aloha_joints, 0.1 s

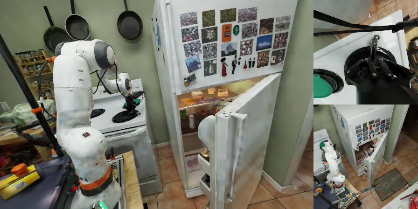R joints 35 14 32 -119 -11 132 -69, 228 530 25, 0 0 -100, -61 -79 0, 20. Camera 200 -450 439, 23 90 -36, 94 -31 -16
[0.619, 0.245, 0.565, -2.081, -0.189, 2.307, -1.201, 0.23]

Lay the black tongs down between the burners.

[0.620, 0.249, 0.565, -2.072, -0.191, 2.301, -1.199, 0.00]
